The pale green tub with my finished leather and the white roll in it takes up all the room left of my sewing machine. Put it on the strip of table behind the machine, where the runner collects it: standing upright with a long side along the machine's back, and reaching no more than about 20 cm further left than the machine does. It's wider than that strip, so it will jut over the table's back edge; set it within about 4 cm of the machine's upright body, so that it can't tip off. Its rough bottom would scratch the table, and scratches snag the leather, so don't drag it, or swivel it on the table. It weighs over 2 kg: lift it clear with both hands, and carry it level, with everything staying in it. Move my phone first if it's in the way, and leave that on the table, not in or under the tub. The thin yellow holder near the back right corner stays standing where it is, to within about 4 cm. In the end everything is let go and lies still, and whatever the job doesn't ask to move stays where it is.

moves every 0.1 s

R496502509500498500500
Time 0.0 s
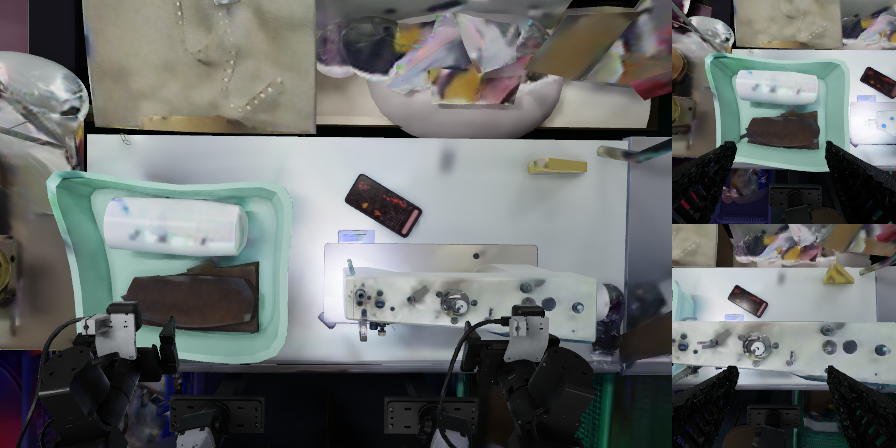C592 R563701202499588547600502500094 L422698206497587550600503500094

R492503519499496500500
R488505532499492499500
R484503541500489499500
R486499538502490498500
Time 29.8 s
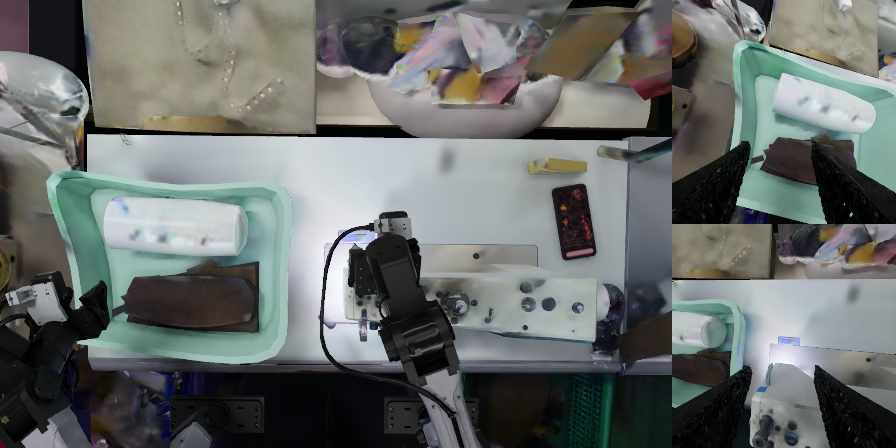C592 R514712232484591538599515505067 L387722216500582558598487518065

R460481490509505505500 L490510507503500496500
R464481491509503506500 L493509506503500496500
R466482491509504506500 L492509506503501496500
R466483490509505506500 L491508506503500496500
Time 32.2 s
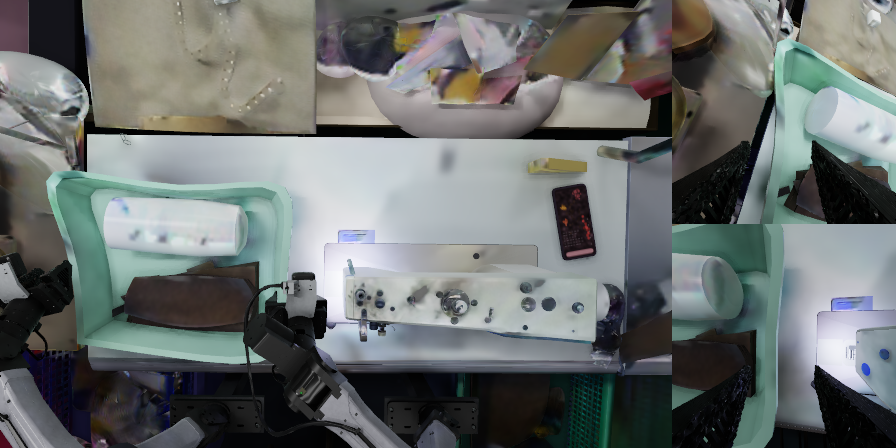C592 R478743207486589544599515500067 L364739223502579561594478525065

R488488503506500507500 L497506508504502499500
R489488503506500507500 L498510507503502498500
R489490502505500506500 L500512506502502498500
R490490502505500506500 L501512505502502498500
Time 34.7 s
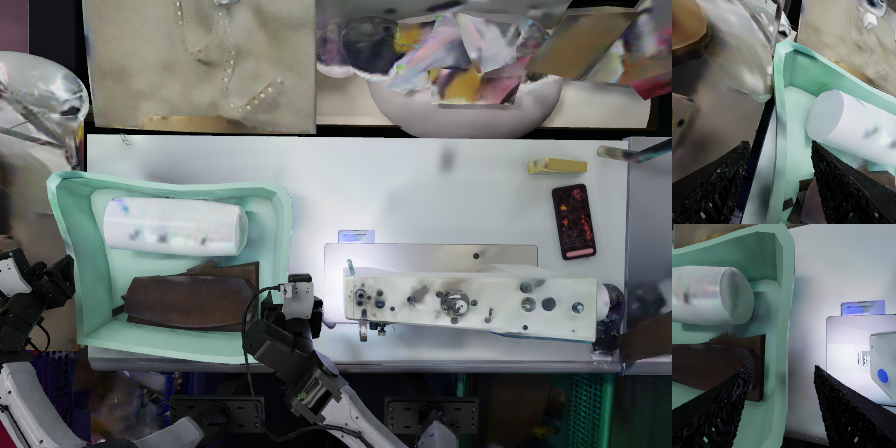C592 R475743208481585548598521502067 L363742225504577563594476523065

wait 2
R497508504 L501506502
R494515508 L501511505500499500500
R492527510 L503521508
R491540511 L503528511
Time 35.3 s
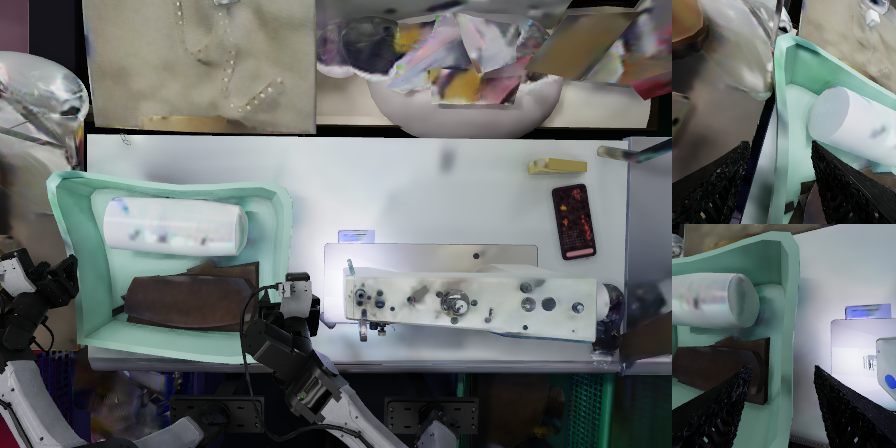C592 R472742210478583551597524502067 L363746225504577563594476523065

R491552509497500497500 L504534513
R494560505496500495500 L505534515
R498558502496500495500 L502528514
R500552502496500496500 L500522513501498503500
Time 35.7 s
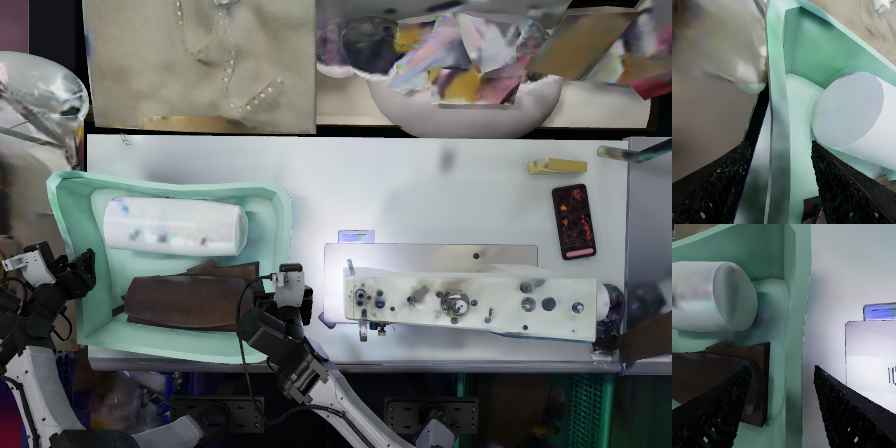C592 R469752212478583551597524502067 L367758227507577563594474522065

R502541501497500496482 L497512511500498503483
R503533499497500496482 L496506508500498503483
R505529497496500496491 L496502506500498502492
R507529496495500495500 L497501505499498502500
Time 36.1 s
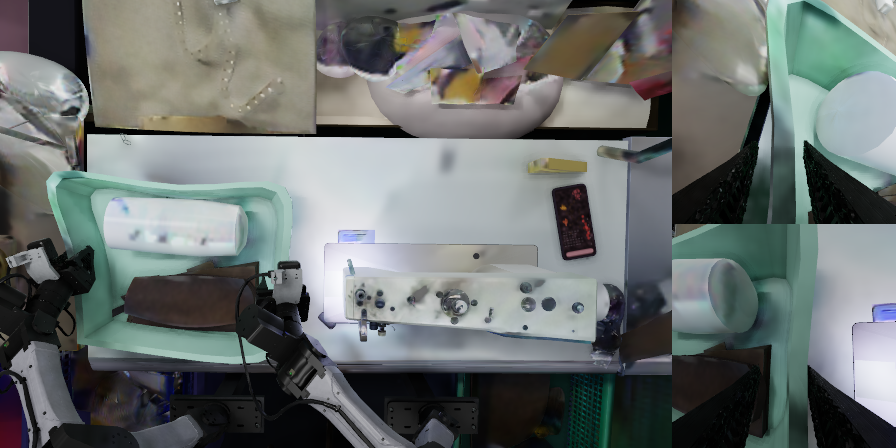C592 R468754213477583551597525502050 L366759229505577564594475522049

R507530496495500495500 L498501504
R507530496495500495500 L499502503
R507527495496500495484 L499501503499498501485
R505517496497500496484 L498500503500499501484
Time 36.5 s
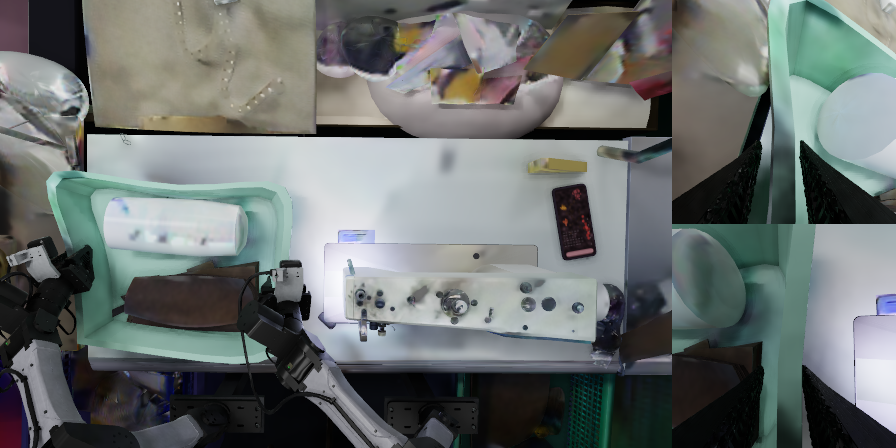C592 R469760212481585549598521502038 L366760229504577563594476523038

R502505498499500499492 L499500502500499501492
hold
hold
hold
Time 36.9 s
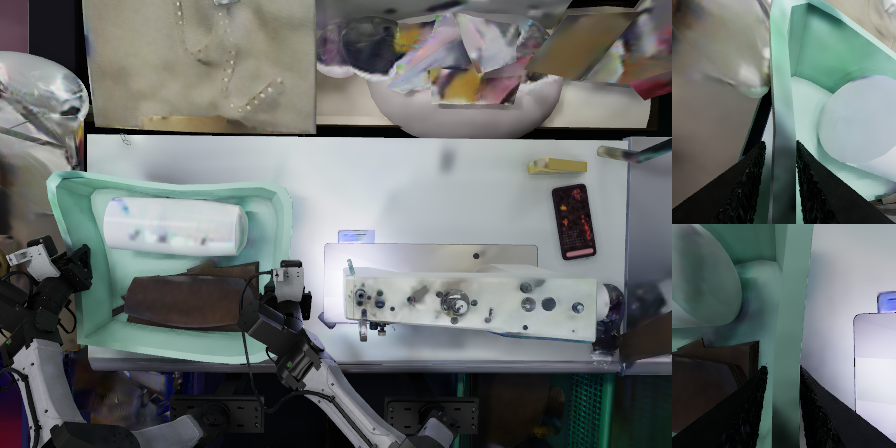C592 R469761212481585548598521502034 L366760230503577563594477524034

R500499499499500500466 L500500500500500500466
R500499500499500500466 L500500500500500500466
R499499499500499500483 L500501499500499499484
R500499500500499499483 L499501498499499499484
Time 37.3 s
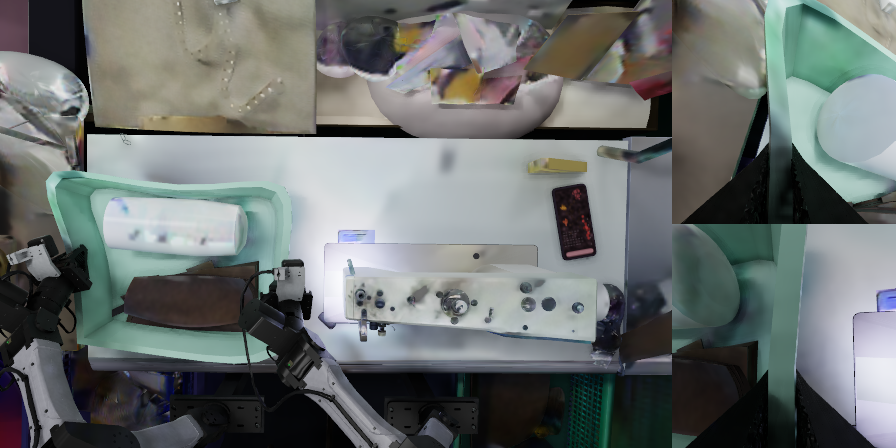C592 R470761212481586548598521500018 L366760230504577564595477523016

R500499500500499499483 L499501499499499499484
R500493502502499499490 L499495501501499499490
R500487504504499499490 L499489503503499499490
R500476506505499499490 L499478504504499499490
R500466507506499499490 L499468506505499499490
R500458506505499499490 L499460505504499499490
R499449505505499500490 L499452504504499499490
R499450504504499500490 L499451503503499499490
R500452503504499500490 L499451503503499500490
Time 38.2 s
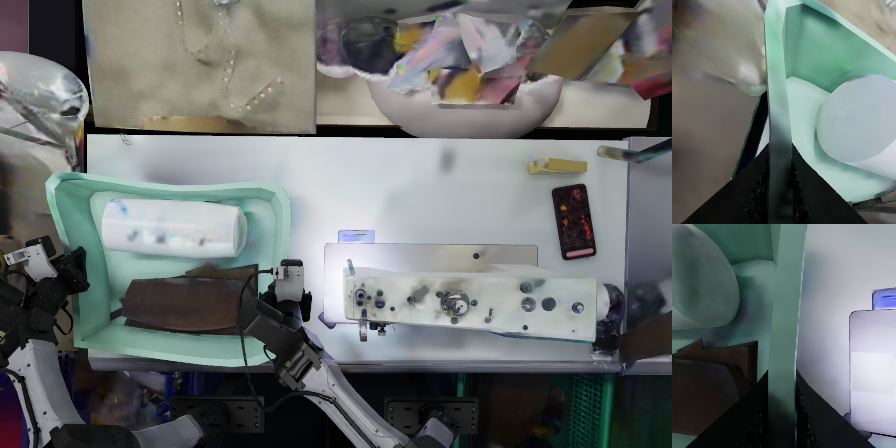C592 R470758212482588544598521499018 L366758229504580560594477524016

R500456503505499500490 L500453503504499500490
R500459504506499501490 L500455504505499501490
R500462505508499501490 L500456506506499501490
R500462506508499501490 L500457506507499501490
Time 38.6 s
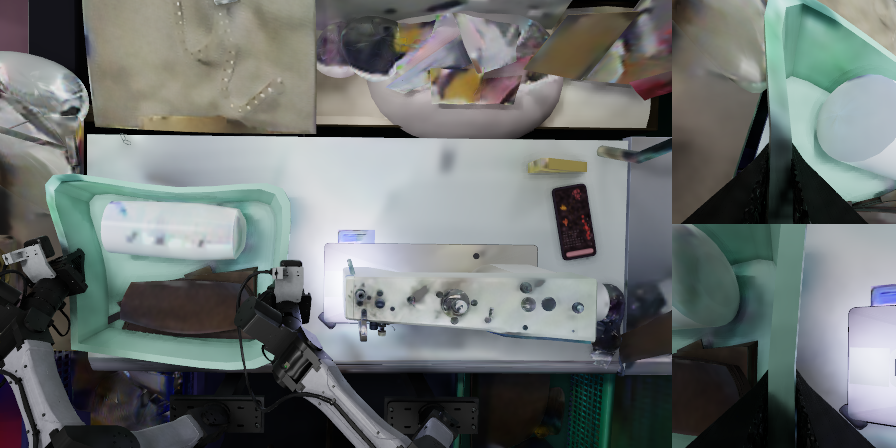C592 R470757211482589541598521499018 L366757228504581558594477525016

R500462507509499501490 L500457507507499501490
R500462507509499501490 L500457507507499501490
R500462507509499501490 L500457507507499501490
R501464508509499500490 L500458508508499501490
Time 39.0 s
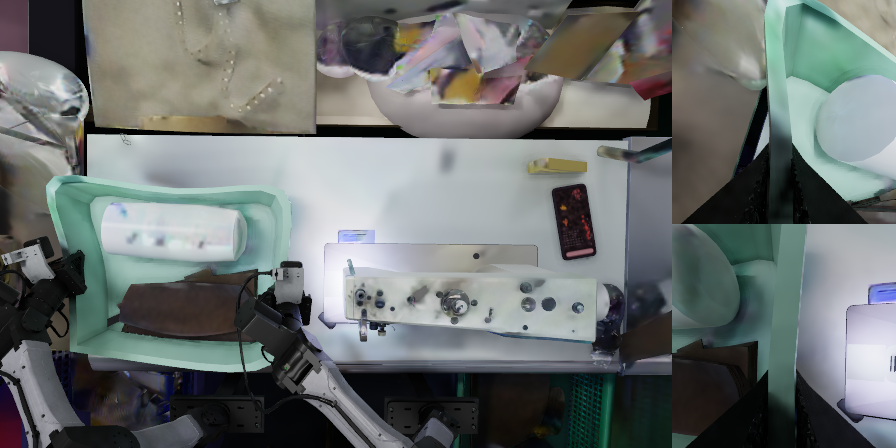C592 R470755210482590540598520499018 L366757227506583556594476525016

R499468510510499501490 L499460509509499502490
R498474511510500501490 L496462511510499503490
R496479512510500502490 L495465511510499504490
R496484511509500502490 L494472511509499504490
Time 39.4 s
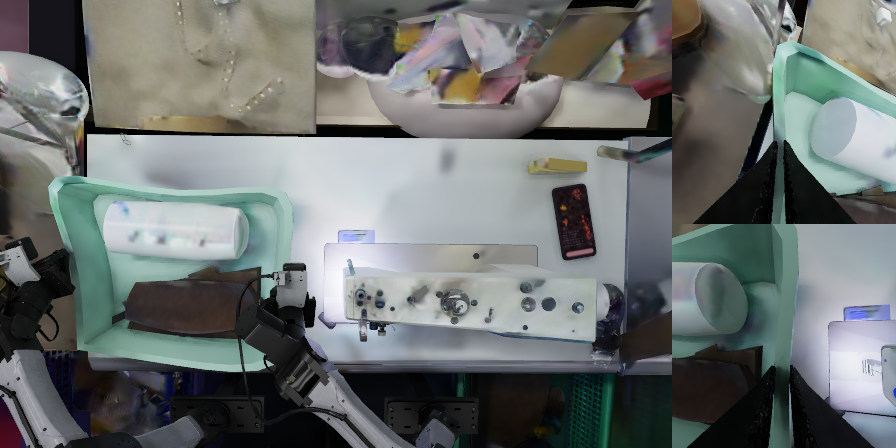C592 R472744213484584551598518501009 L364741230499576565594478526005

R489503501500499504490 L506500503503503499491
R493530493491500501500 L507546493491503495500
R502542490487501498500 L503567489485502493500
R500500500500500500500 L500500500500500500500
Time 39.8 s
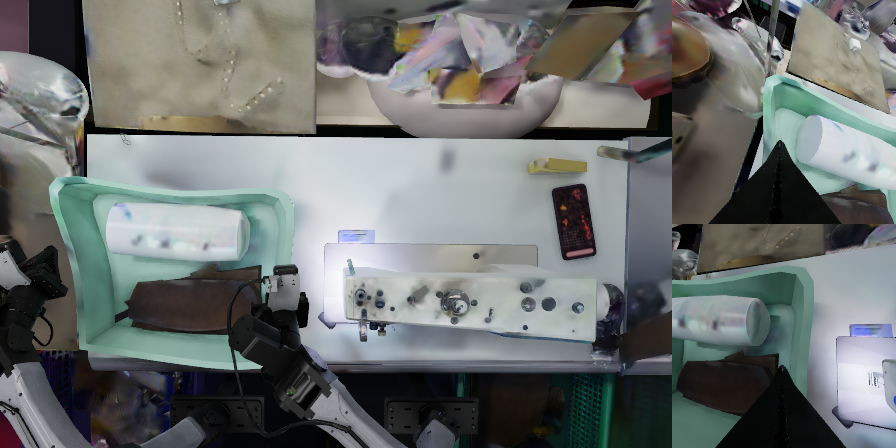C592 R469738215479580557597522505000 L366735232500571570594477523000

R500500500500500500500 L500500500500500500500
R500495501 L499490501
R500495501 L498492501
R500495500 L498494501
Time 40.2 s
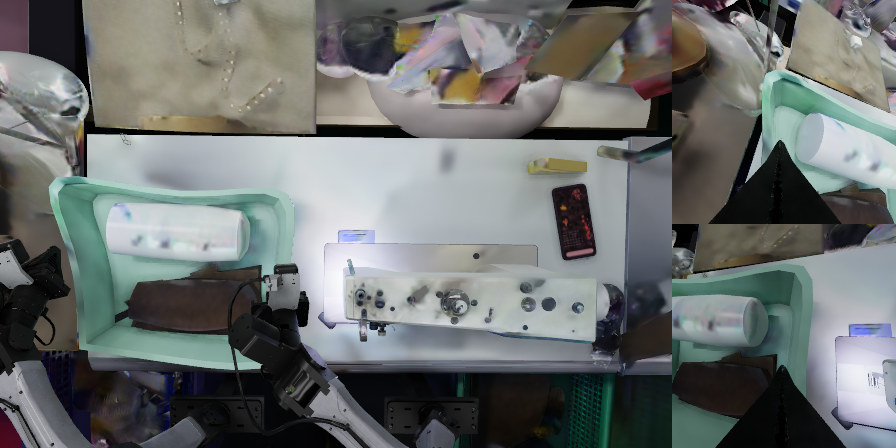C592 R469740215480580557598521504000 L366737232502572569594476523000

R500496500 L498493501
R503498495498501501540 L496497497500500502540
R507500490497502501540 L494501493499500501540
R510502486496502501540 L492505490498501501540
R512504483495503501527 L492507488497501501527
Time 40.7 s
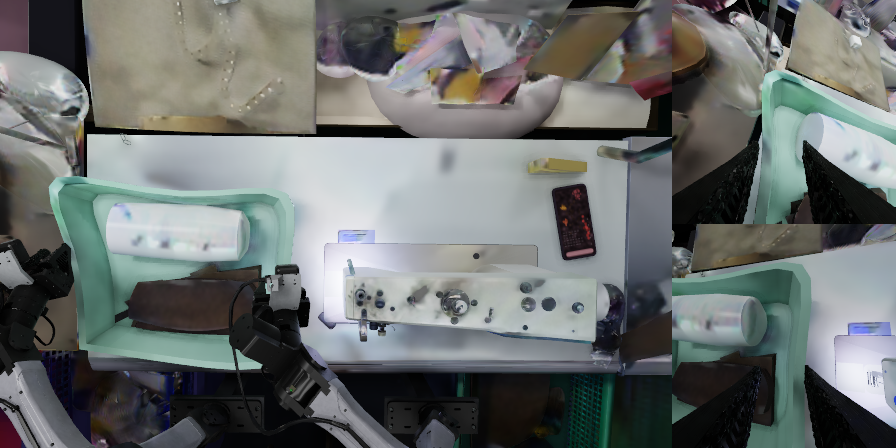C592 R470740215481580556598521503054 L366736231502572570594476523054

R513503481495503501519 L491510486496501501518
R511501483496502502505 L492511485496500500505
R511501483496502501500 L493512486496500499500
R511502484495502501500 L494514486495500499500
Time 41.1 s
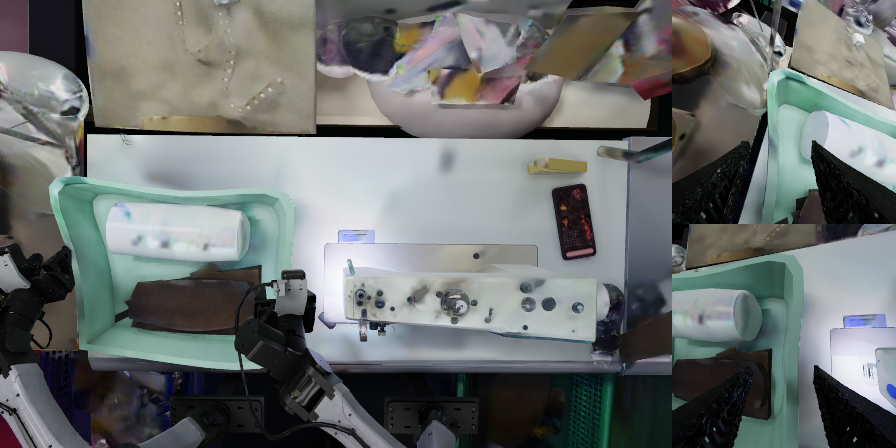C592 R472741212482581556598521502066 L364737230501572569595478522065

R509502484495502501500 L494515485495501498500
R511503483495502501500 L494517485494501498500
R510503483495502501500 L495516487495500498500
R508501485495501501500 L496515489495500498500
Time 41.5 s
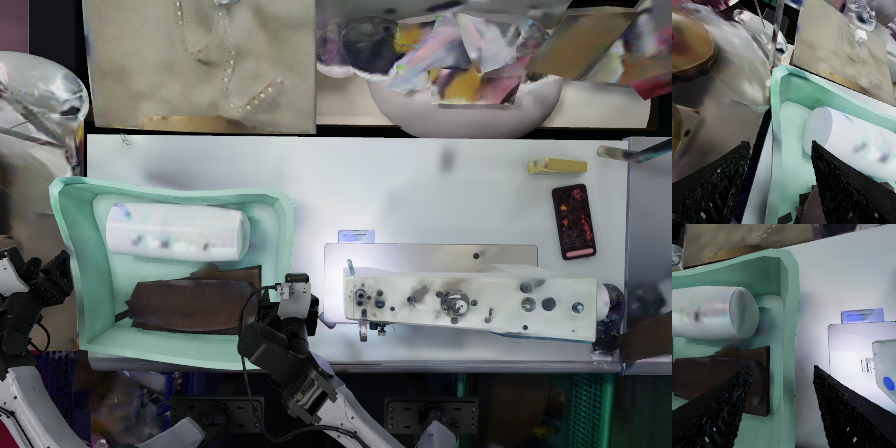C592 R473742210482582555598522500066 L364737228501573568595478522065

R506500488496501501500 L497515491495500498500
R506501489496501500500 L497515491496500498500
R506501489496500500500 L497515491496500498500
R506501489496500500500 L497514491496500497500
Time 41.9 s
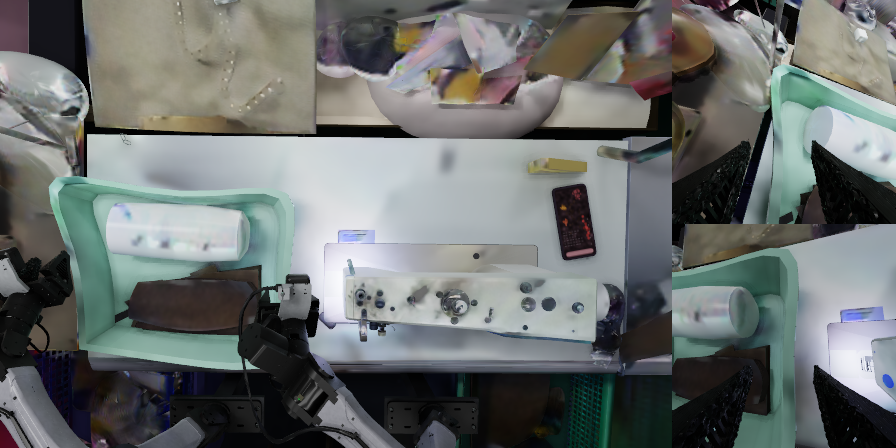C592 R473742210482582555598522499066 L363737227500573568595479522065

R505501490496500500500 L498514492496500497500
R503501492497500500500 L500513495496500497500
R501502495 L501510498497500498500
R501503497 L500505499
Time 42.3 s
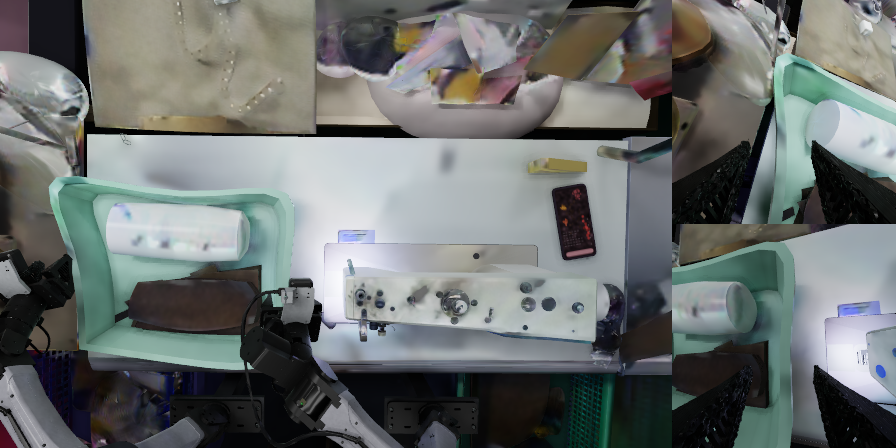C592 R474741208482583553598522498066 L363741226503575566595477523065

R500502499
hold
hold
hold
R498508500 L501509500500499500493
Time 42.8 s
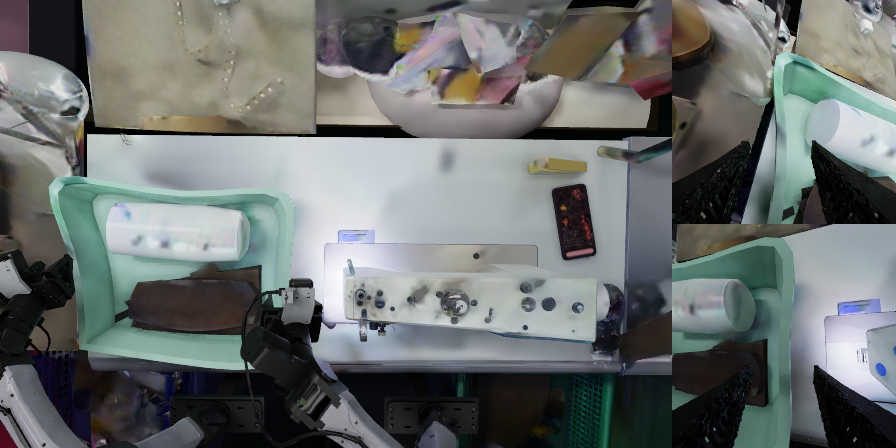C592 R475742207482584552598522498066 L363741225503575566595477523064

R496517500 L503518500500499500493
R493528502 L505529503
R488534507 L504533508
R485538511 L500532513502499503500
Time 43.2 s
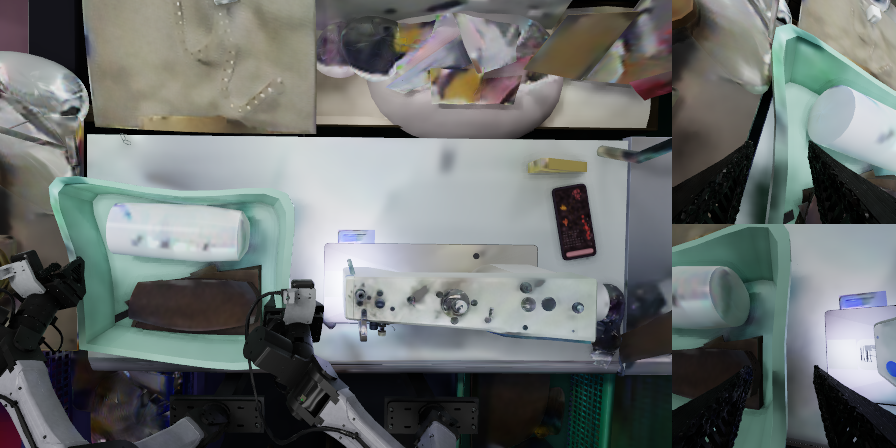C592 R475748206483584551598521498066 L366751224505577563594474523059

R484543512 L500531516503499504500
R485541511 L500525517503499504500
R486535511 L500520516503499505500
R488523509502500501483 L497510514503498505490
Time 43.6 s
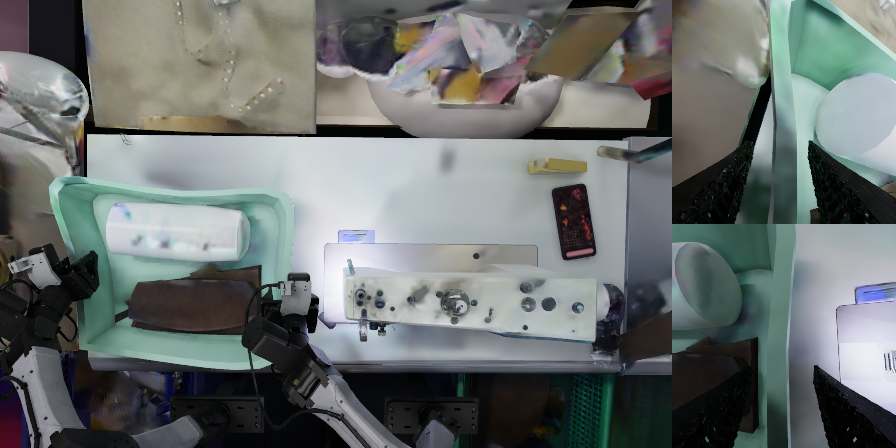C592 R473758208483584551598521498062 L367760226505577563594475523056

R490516507502500501483 L497503511503498504490
R493513506501500500492 L499503508502499503495
R495513505 L500503506
R496514504 L501503506
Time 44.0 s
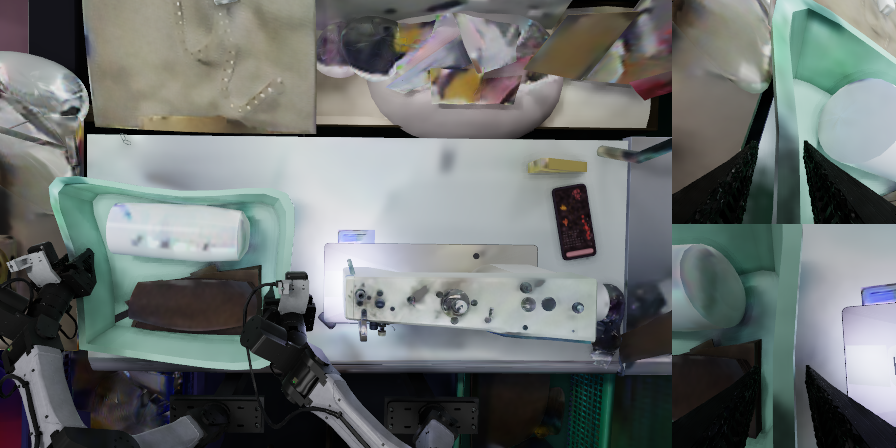C592 R471758208481583552597523499049 L366760227503576565594476523049

R496514504 L501503505
R497512504500500499485 L502503504501499501484
R498505503501500500485 L503504503500500500484
R498499503501500501492 L503504500499500499492
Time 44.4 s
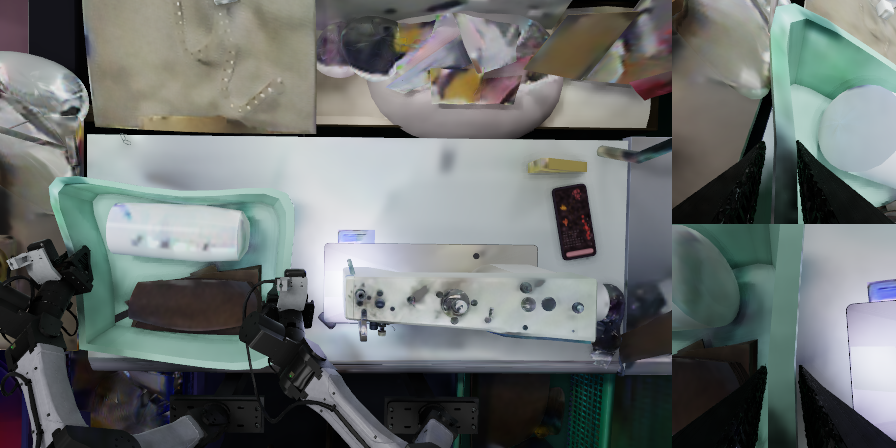C592 R471762209483584552598521498036 L366759229501575566595478523034

R498499502 L502505498
R498498502 L502505498
R498499502 L502505498
R498499502501500501465 L502505498498500499466
R498498502501500501465 L502505498498500499466
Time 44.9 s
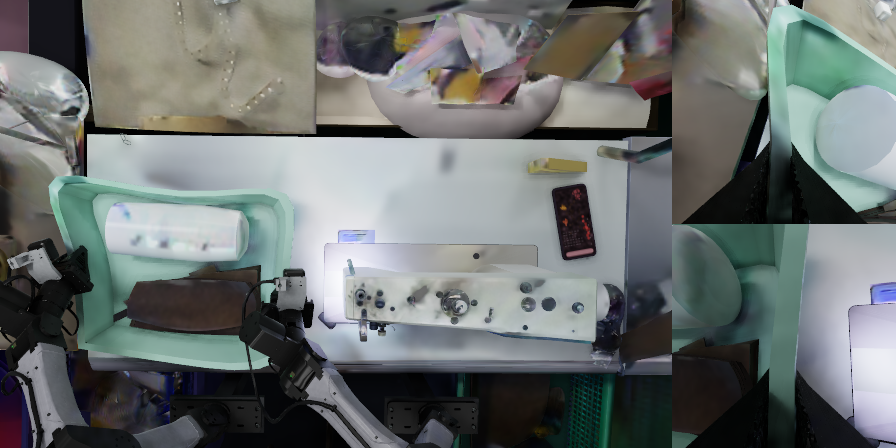C592 R470761209482584551598521500018 L366759229502574567595477523016

R499500501501502501483 L501505497498499499484
R500501502501502500483 L501506496498499499484
R500501502501502500483 L500506496498499500484
R500495504503502500490 L501499498500499499490
R501489506505502500490 L501493500501499499490
R501480507506502500490 L501485502502499499490
R501471509507502500490 L501475503504499499490
R501467508506502500490 L501472502503499499490
R501463507506502500490 L501468501
R501463505504502500490 L501468499501499499490
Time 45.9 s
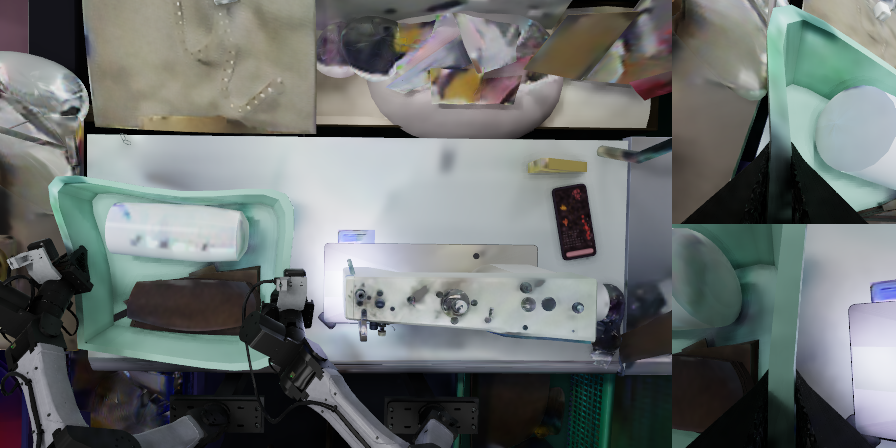C592 R470761209481584551598522499018 L366759229502574567595477523016

R501463504503501500490 L500467499500499500490
R500464503503501500490 L499467498499499500490
R500465503503500500490 L500468497
R501466504504500499490 L500469498
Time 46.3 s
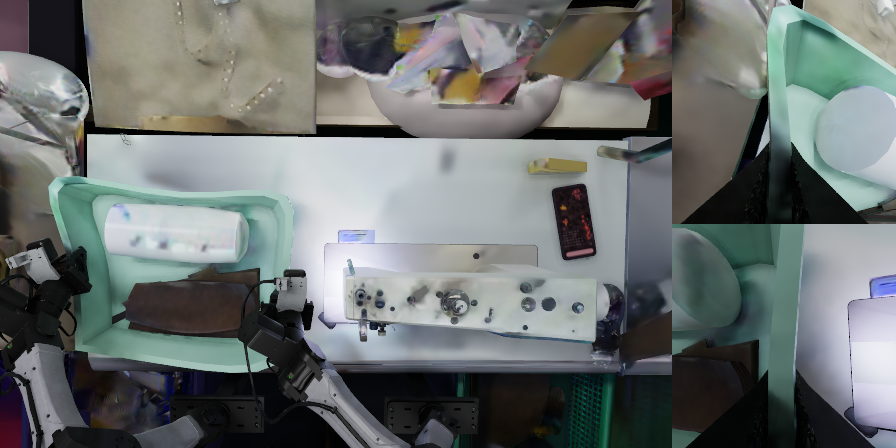C592 R470760208482586548597522497018 L366758229502576565595477523016

R501467505505500499490 L500470499
R501467505505500499490 L500470499
R501468506506500499490 L500470499
R501468506506500500490 L500470499
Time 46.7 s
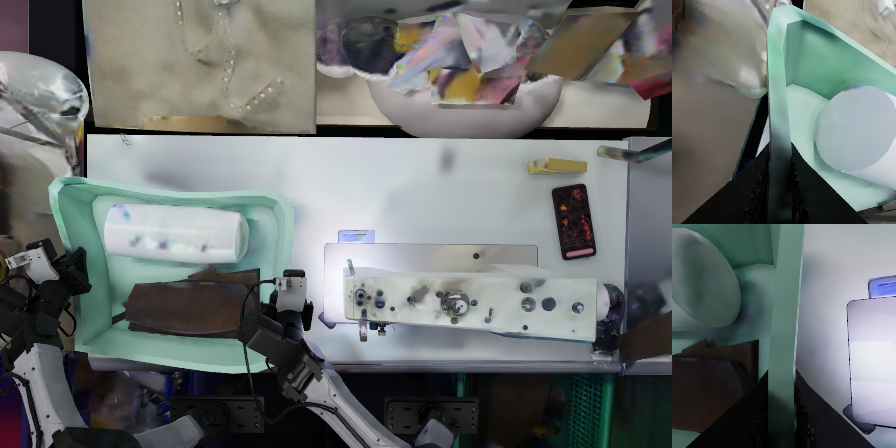C592 R470759208482586548598522497018 L366758229503576565595477523016

R501470505506500500490 L500470499
R501471506506500500490 L500470499
R501472506506500500490 L500470500
R501473506506500500490 L500471500
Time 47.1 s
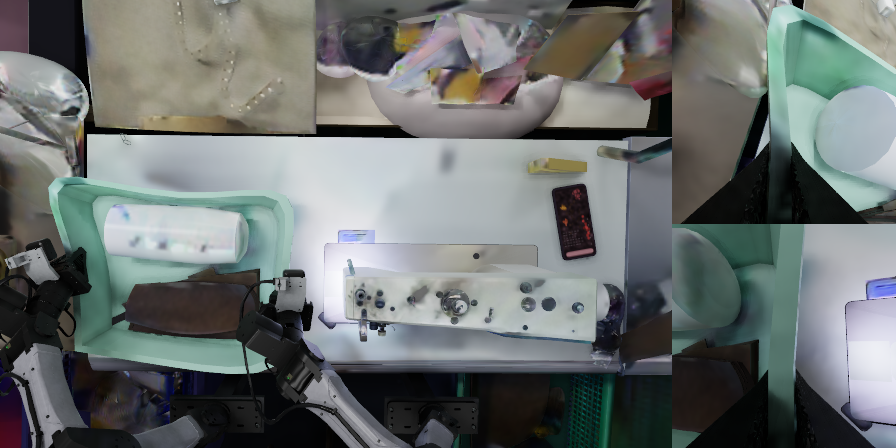C592 R470758208483586547598521497018 L366758229503576564594477523016

R501474506506500501490 L500471500
R501474506506500501490 L500471500
R501474506506500501490 L500471500
R500475505506500501490 L500471500
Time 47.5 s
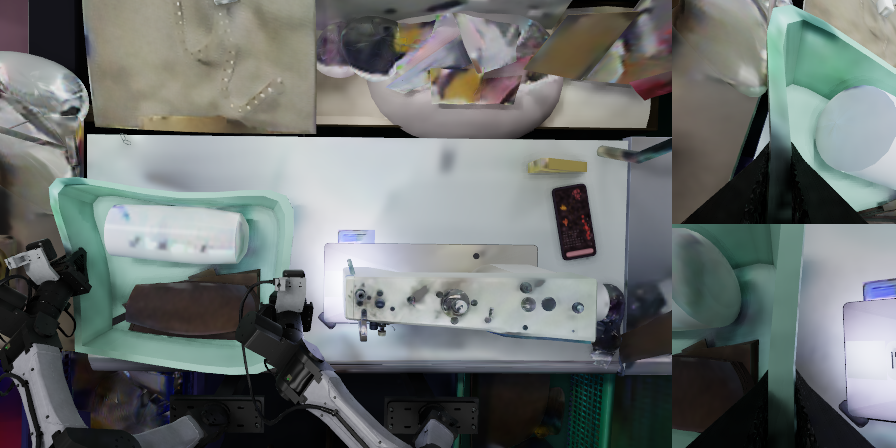C592 R471757208483587547598520498018 L367758228504577564594476524016

R500478506506500501490 L499471501
R499482507506501502490 L498472502503499503490
R497487509506501502490 L496474503504499503490
R494490511507501503490 L494475505504499504490
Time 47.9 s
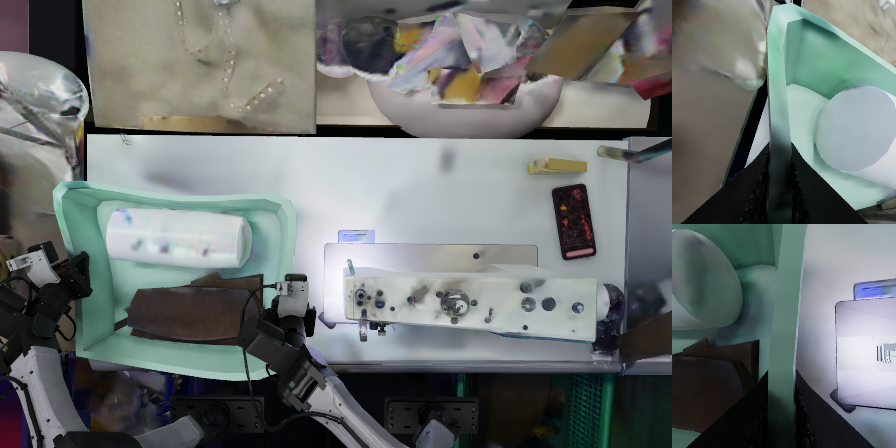C592 R472754206484587546598519498018 L368757226506579561594475524016

R493492513508501503490 L493476507505499504490
R493493513508502503490 L493478508506499504490
R495494512507502502490 L495483507505499503490
R496496510506502501490 L496489506504499502490
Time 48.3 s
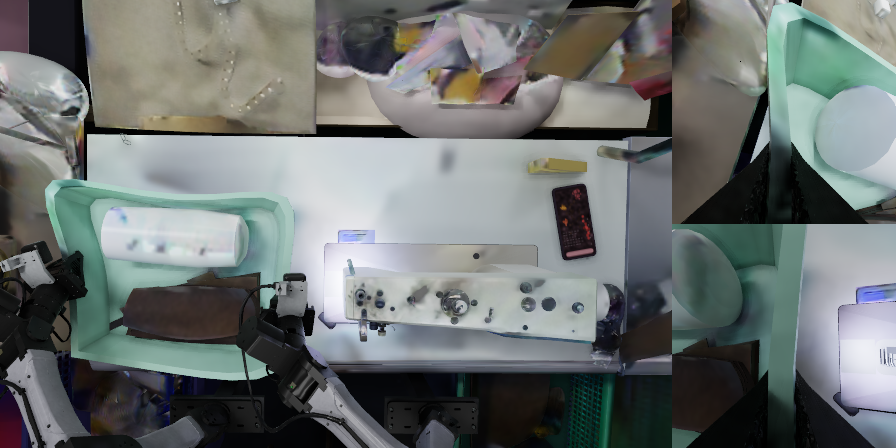C592 R471753207482586547598521499018 L367753227504578563594476524016

R497497509505502501490 L497493505504500502490
R497498509505502500490 L497493505503500501490
R497498509505502500490 L497493505503500501490
R498498508505502500490 L498494505503500501490
R498498508504502500490 L498495504503500501490
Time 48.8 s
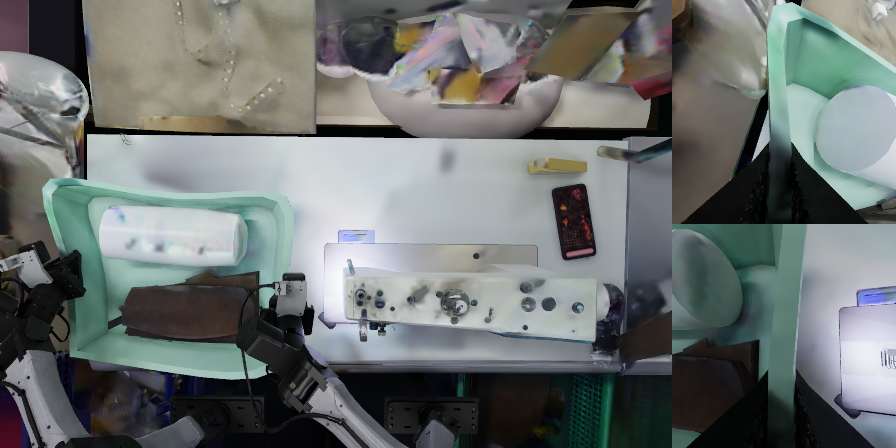C592 R471752207482585549598522499018 L367752228503577564594477524016

R499499507504502500490 L499498502
R499500506503502500490 L499499501
R499500505503502500490
R499500505503502500490
R499500505503502500490
R499500505503502500490
R500500505503502500490
R499500505503502500490
R500500505502502500490
R500500505502502500490
R500500505502502500490
R504497512 L503497508
R508494519 L508493515
R514491532 L514490527
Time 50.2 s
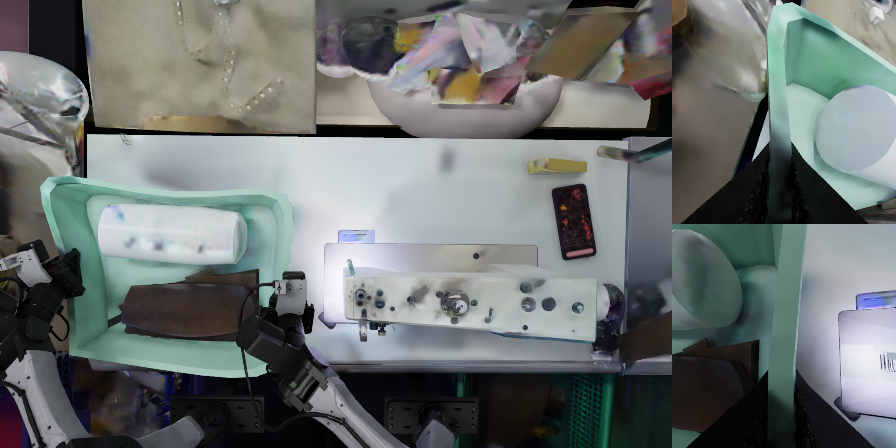C592 R471751209481585550598522500018 L367750230503576565594477524016

R518488541 L519488537501499501490
R516491536 L516492532
R515497537501501499490 L515500534
R514504538 L514507535
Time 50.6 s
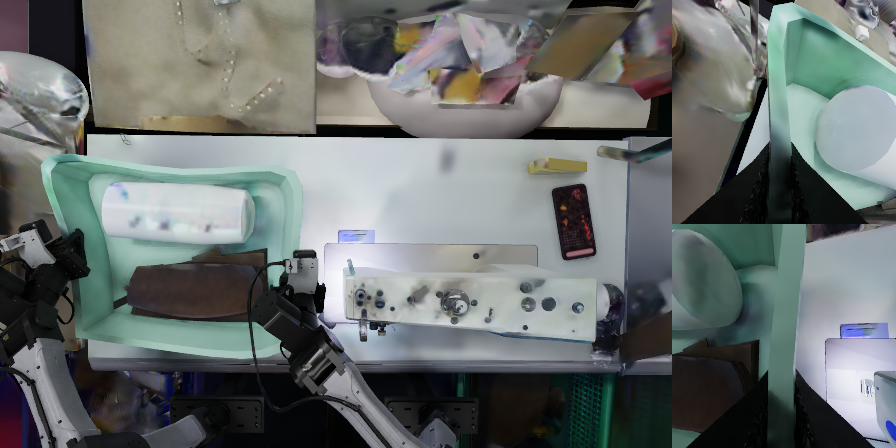C592 R477746221480583553597522501018 L372744240502574567594476524016

R515509543 L514512540496499500490
R513514547497501500490 L513519546496500500490
R512518548496502499490 L513526548495500499490
R512521547496501499490 L512530547494500499490
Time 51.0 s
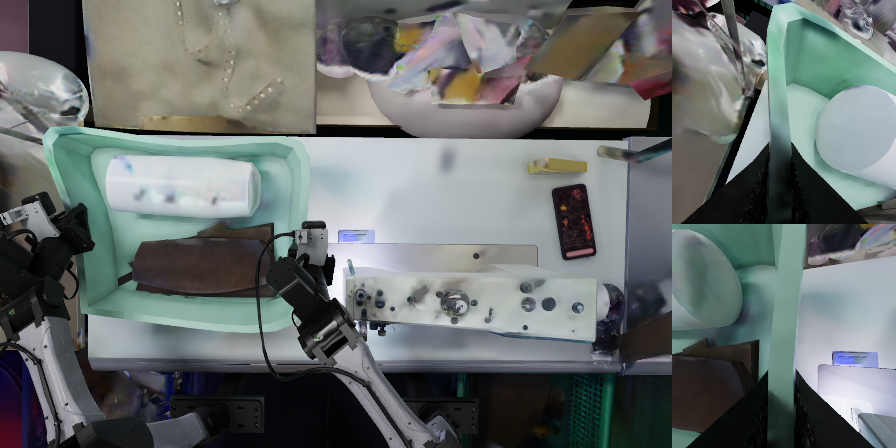C592 R481744235479582553597523502018 L376741253501573568594477524016

R508520533496502499490 L509529534494500499490
R508519534496502499490 L509527534495500500490
R510517538497502499490 L509525536495500499490
R510517546497502500490 L509523545496500500490
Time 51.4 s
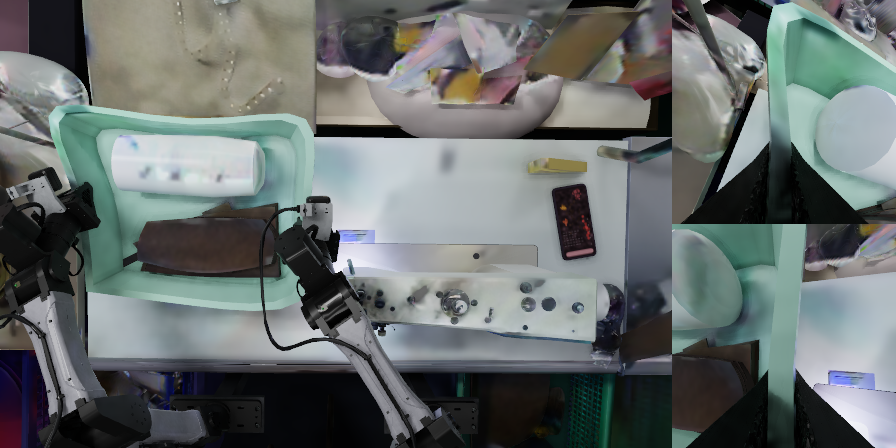C592 R482744245479583552597523502018 L378742263500574567594477525016

R509518537 L509523538496500500490
R513517537497501499490 L513525537496500499490
R514518537497502499490 L514526537495500499490
R515518543497502499490 L513526541495500500490
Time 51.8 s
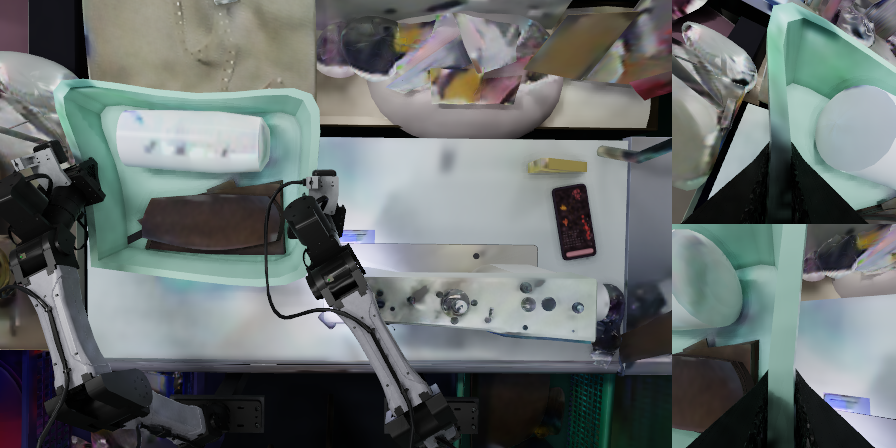C592 R485744257479583552597523502018 L380742275501574567594477525016

R519520544 L519525542496499500490
R526519542 L526526540495499500490
R533519534497501500490 L533526533495499500490
R538518529497501500490 L537526527495499500490
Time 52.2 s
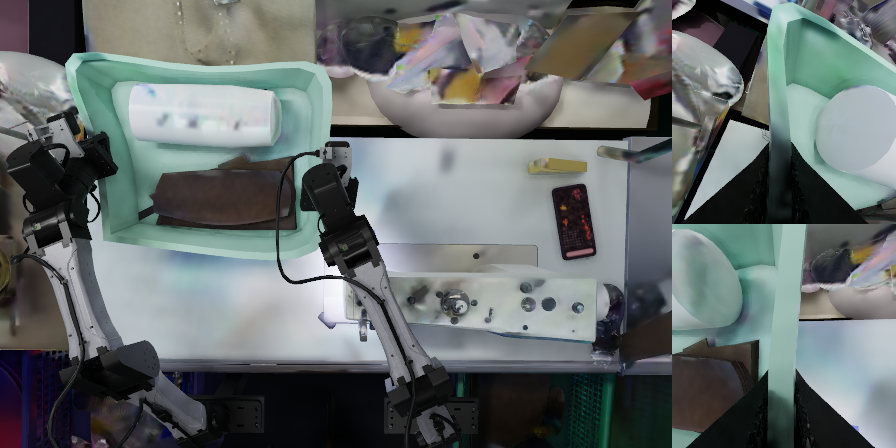C592 R492744269479583552597523503018 L387742286500574567594477525016

R543519521 L542525518495499500490
R544518517 L544524513496498500490
R541518515 L540522510497498500490
R543517511499500500490 L542522506
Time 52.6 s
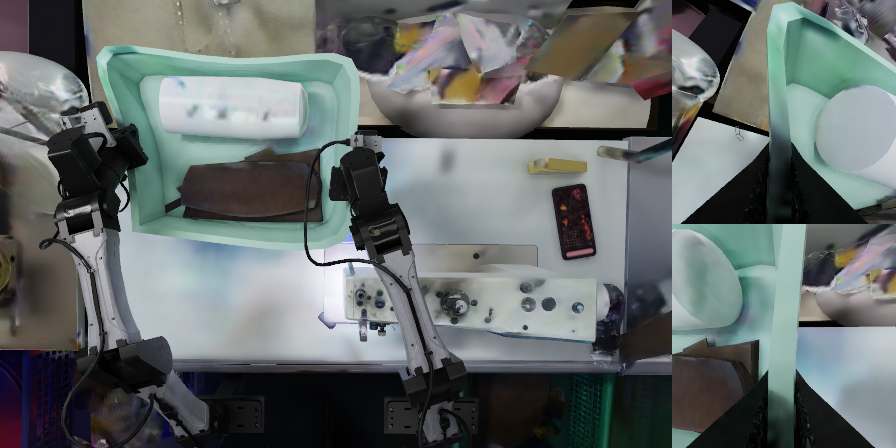C592 R505746272480584550598522502018 L401745290501576565594476526016

R544516508 L543518502
R546511506 L545510500
R534501507504500503490 L533495501502498503490
R534490509507500503490 L533481504506498504490
